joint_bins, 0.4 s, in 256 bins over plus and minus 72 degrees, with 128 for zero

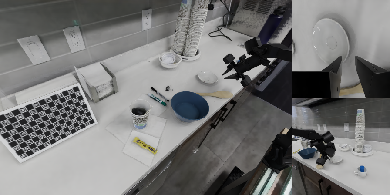R joints -33 106 89 -48 -21 53, 401 -186 72, 53 9 -85, -84 -12 -53, 20. Camera 177 579 575, 53 -44 -73, -62 -78 2

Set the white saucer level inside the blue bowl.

132 136 124 142 130 132 59
